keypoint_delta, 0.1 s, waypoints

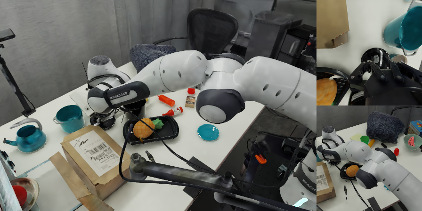R -285 698 754, -22 96 15, -70 -27 67, 46. Camera 747, 0 64 77, 100 0 0

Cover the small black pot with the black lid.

R506506498497499503503501497
